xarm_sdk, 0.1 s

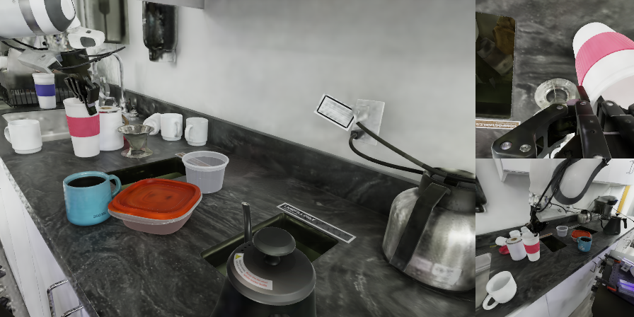R 538 287 156, 28 5 -96, 9 99 8, 9. Camera 12 -492 351, 82 46 -34, 51 -86 6
arm.set_servo_cartesian([538.2, 286.8, 156.3, 175.5, 15.9, 173.7])
arm.set_gripper_position(83)

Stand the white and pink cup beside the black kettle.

arm.set_servo_cartesian([539.3, 285.2, 161.0, 175.4, 15.8, 173.7])
arm.set_gripper_position(0)
